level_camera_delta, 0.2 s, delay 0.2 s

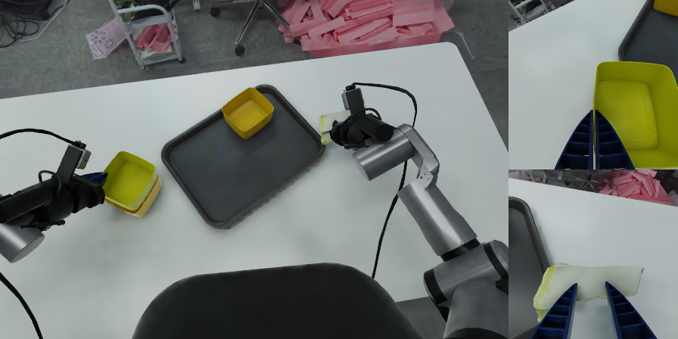R 247 812 471, -6 72 69, 96 -14 23, 36. L -379 789 302, 22 75 62, 93 2 -36, 2. Camera 904, 0 93 38, 100 0 0

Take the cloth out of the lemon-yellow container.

R523513507496507502495 L500512499503501491498
